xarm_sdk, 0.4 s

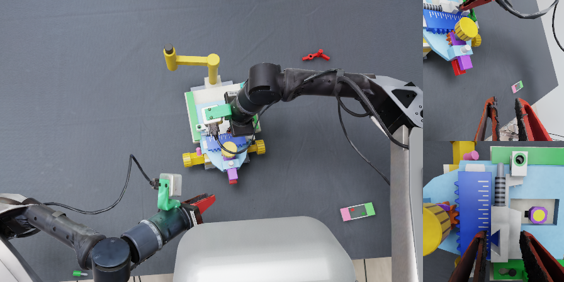R 444 -30 157, -1 27 -96, 100 8 1, 26. L 253 46 259, 44 -73 -53, -26 -66 70, 19. Camera 169 47 1035, 26 -3 -97, -10 -99 0
right.set_servo_cartesian([443.8, -30.1, 157.3, 179.5, -15.4, 94.7])
right.set_gripper_position(224)
left.set_servo_cartesian([252.7, 46.2, 259.1, 126.9, -28.7, 11.1])
left.set_gripper_position(160)

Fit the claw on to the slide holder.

right.set_servo_cartesian([442.9, -31.2, 158.4, 179.7, -15.3, 94.5])
right.set_gripper_position(221)
left.set_servo_cartesian([265.4, 56.8, 253.0, 128.0, -28.9, 12.8])
left.set_gripper_position(151)
